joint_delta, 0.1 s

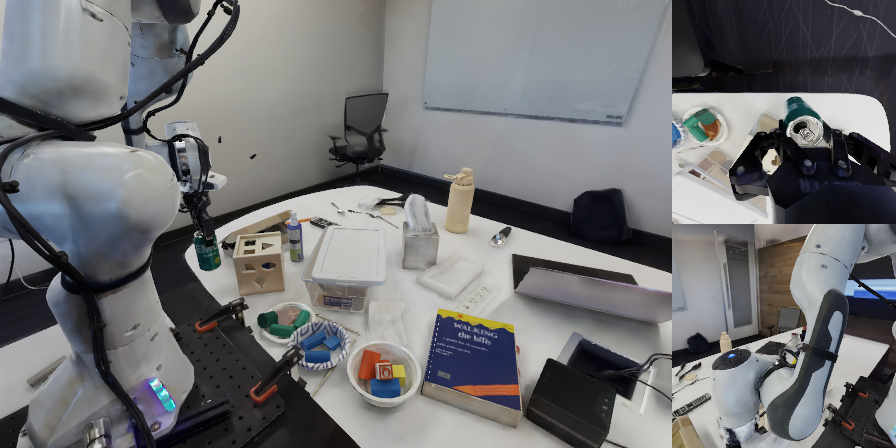R joints 39 29 15 -130 -18 156 73, 296 438 170, -2 0 -100, 11 99 0, 64. Camera -20 -459 646, 62 64 -45, 71 -70 -2

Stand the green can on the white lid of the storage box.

R457373550462565418450499
